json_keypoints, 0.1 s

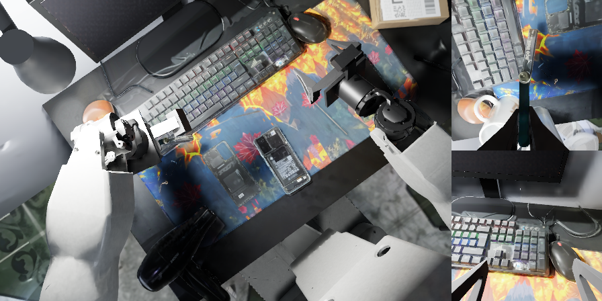R 445 -260 155, 92 -3 -39, -1 -100 4, 89. L 538 116 173, -3 -10 -99, -95 31 0, 10. Camera 387 44 904, 5 -5 -100, -67 -74 0
{"right": {"points": [334.8, -255.9, 201.8, 445.9, -204.9, 152.4, 444.2, -314.1, 157.0]}, "left": {"points": [541.7, 128.5, 292.4, 523.4, 120.8, 173.1, 552.1, 111.4, 173.2]}}

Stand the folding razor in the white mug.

{"right": {"points": [334.8, -255.9, 201.8, 445.9, -205.0, 152.4, 444.2, -314.0, 157.0]}, "left": {"points": [572.0, 143.8, 330.7, 569.7, 158.6, 211.3, 587.1, 148.8, 211.4]}}
